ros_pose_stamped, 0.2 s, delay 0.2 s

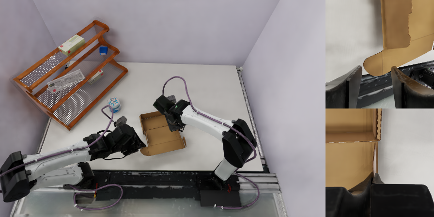R 242 -109 94, 39 -10 -91, 28 -93 22, 2. L 136 67 99, 47 -46 -76, 22 -77 60, 44. Camera -184 1 969, 52 -4 -85, 0 -100 5
right_pose: {position: {x: 0.2424, y: -0.1090, z: 0.0936}, orientation: {x: 0.965, y: 0.160, z: 0.190, w: 0.085}}
right_gripper: {position: 0.0015}
left_pose: {position: {x: 0.1364, y: 0.0670, z: 0.0991}, orientation: {x: 0.919, y: 0.182, z: 0.197, w: 0.289}}
left_gripper: {position: 0.0439}

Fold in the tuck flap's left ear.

right_pose: {position: {x: 0.2424, y: -0.1250, z: 0.0940}, orientation: {x: 0.975, y: 0.126, z: 0.179, w: 0.041}}
right_gripper: {position: 0.0000}
left_pose: {position: {x: 0.1357, y: 0.0603, z: 0.0782}, orientation: {x: 0.916, y: 0.176, z: 0.193, w: 0.303}}
left_gripper: {position: 0.0443}
